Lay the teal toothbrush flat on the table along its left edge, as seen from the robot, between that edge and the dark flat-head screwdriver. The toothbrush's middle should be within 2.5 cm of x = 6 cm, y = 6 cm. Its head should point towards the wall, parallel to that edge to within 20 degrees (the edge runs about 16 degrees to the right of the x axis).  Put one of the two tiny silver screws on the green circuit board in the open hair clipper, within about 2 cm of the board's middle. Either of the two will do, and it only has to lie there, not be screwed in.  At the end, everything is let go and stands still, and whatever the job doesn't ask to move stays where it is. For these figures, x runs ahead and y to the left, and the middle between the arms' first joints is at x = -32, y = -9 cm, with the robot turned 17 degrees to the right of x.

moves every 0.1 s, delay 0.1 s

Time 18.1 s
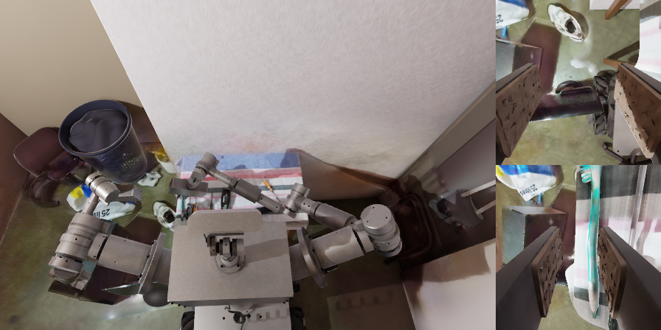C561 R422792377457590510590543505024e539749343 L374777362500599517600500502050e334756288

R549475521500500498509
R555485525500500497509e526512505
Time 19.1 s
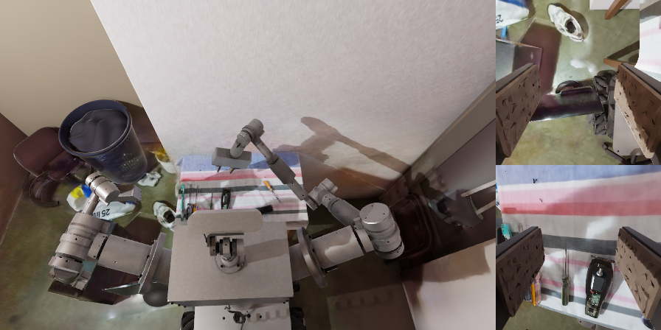C561 R473777402469594510595531504049e561754353 L374777362500599517600500502050e334756288

R510498504
R503499501
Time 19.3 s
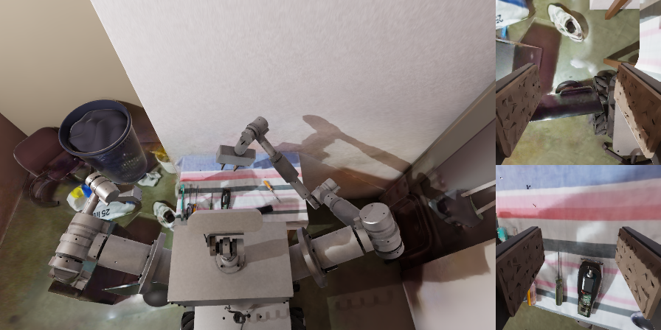C561 R475777402469594510595531504049e563754353 L374777362500599517600500502050e334756288

hold
hold
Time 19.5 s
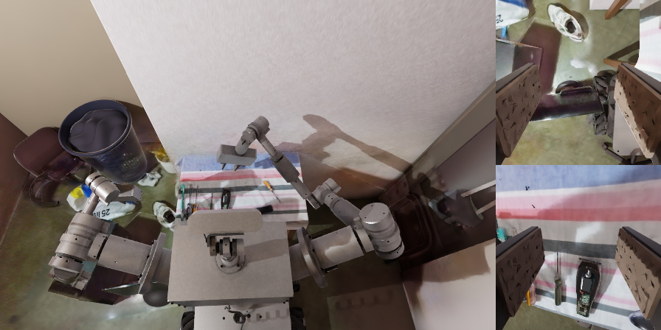C561 R475777402469594510595531504049e563754353 L374777362500599517600500502050e334756288

hold
hold
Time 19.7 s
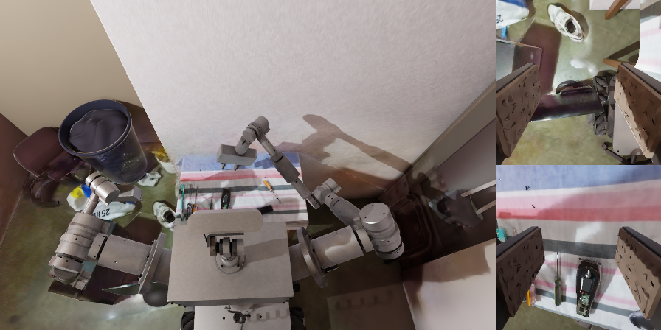C561 R475777402469594510595531504049e563754353 L374777362500599517600500502050e334756288

hold
hold
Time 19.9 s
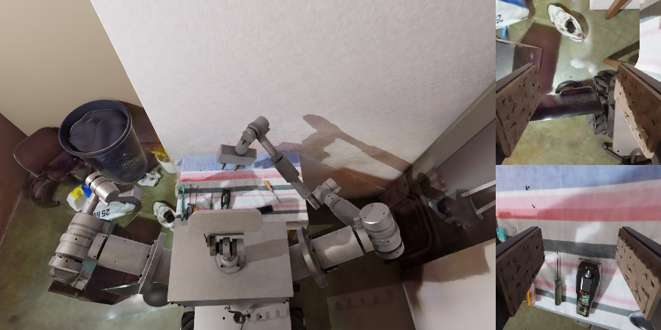C561 R475777402469594510595531504049e563754353 L374777362500599517600500502050e334756288

hold
hold
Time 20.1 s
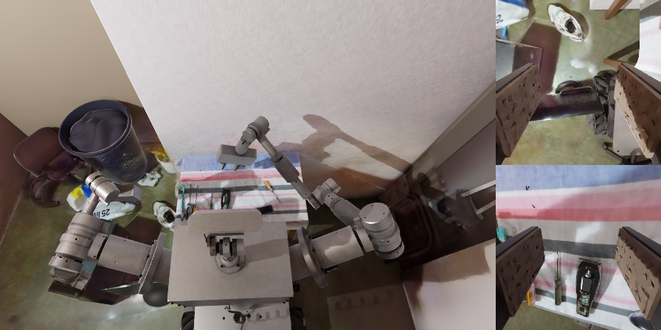C561 R475777402469594510595531504049e563754353 L374777362500599517600500502050e334756288

hold
hold
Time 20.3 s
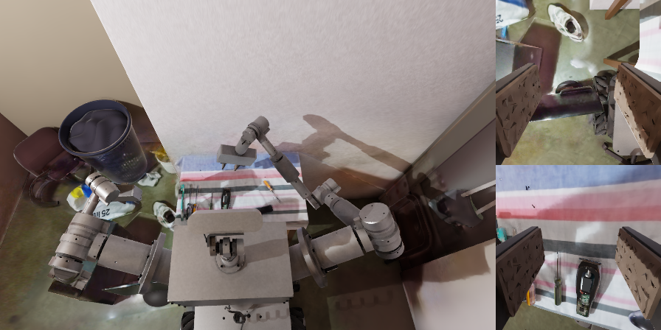C561 R475777402469594510595531504049e563754353 L374777362500599517600500502050e334756288

hold
hold
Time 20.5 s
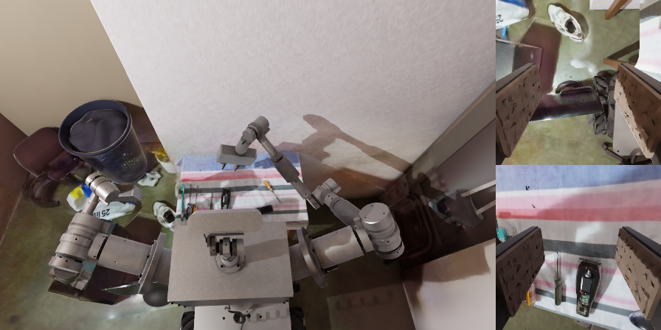C561 R475777402469594510595531504049e563754353 L374777362500599517600500502050e334756288

done
